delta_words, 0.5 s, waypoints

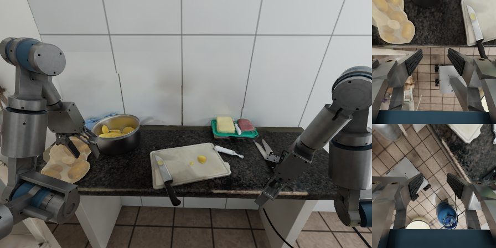R 234 451 359, -16 97 19, 63 -5 77, 57. L -343 398 480, 0 97 25, 100 0 0, 60. Base. Camera 630, 0 50 87, 100 0 0

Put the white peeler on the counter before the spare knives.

R right 0 close 1 L close 1 B525504500
